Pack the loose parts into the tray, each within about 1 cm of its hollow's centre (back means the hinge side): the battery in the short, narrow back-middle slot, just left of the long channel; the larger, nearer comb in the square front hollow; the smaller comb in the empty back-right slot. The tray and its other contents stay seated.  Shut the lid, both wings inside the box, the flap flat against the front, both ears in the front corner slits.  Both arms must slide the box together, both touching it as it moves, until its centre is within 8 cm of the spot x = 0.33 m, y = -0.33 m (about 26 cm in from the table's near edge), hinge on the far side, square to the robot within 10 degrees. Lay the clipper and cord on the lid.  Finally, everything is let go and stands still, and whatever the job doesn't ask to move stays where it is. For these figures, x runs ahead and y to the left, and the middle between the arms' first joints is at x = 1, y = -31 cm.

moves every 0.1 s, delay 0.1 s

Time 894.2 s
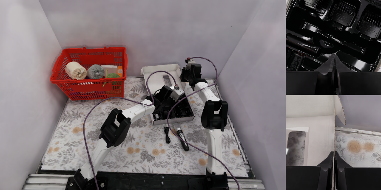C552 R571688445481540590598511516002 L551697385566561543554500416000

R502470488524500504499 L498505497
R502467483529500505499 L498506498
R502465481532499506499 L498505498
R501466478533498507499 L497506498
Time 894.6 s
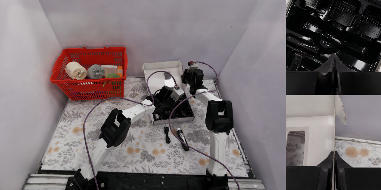C552 R572681440483514597598508516002 L551697385567561543554500416000

R501467475534497508499 L497505498
R501472474532497508499 L497505498
R501475474530497508499 L497506498
R500480479523497506499 L497506498
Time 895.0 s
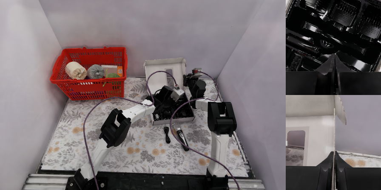C552 R574674433483482597598507518002 L551697385567561542554500416000

R498484484519496505499 L496506499
R496488491514496504499 L496506499
R496490494510496503499 L496506499
R495492497507496502528 L496506499
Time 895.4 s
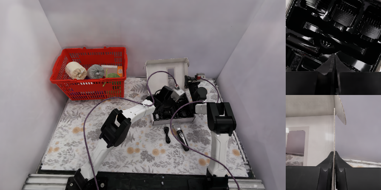C552 R575672430483470594598507519002 L551697385567561543554500416000

R495493497505497502528 L496506499
R495495498504497502524 L496506499
R496504500500497502500 L496506499
R497509501498497501500 L496506499
